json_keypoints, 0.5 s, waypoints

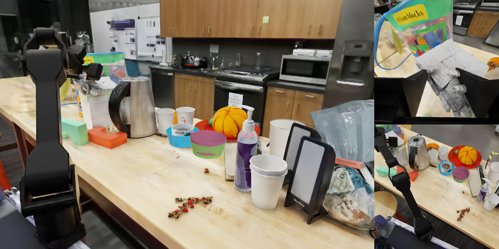R 413 489 212, 71 41 -57, 45 -89 -9, 53. Camera -166 -405 357, 78 54 -33, 57 -82 0
{"arm": {"points": [327.4, 439.8, 279.9, 396.7, 521.9, 215.2, 429.3, 456.8, 208.8]}}

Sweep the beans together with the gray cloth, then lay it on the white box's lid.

{"arm": {"points": [332.4, 439.3, 270.2, 403.3, 516.1, 202.5, 432.3, 456.1, 197.8]}}
